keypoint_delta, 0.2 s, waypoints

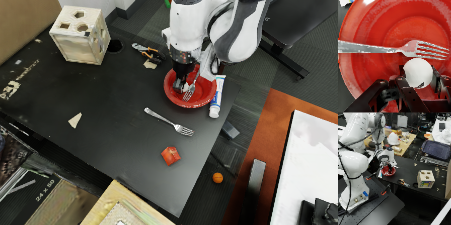R 44 627 431, 0 100 0, -32 0 -95, 37. Camera 653, 0 89 46, 100 0 0

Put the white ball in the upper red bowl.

R501498501498501495501501504
